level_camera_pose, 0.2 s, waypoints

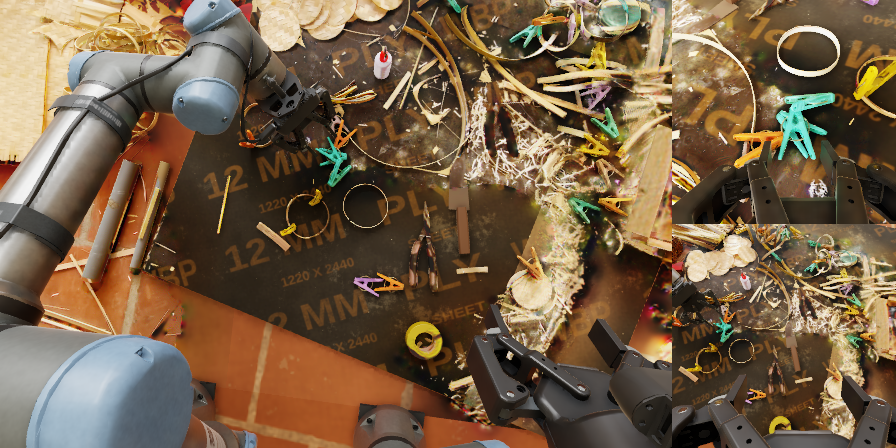R 169 341 -84, 6 88 48, 99 -1 -12, 88. L -70 733 175, 45 80 -40, -73 7 -68, 50. Camera 763, -6 100 1, 100 6 0
R542585229506588548599499488088 L482683294545580460427507432050

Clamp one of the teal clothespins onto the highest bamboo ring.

L482683294545580460427506432010
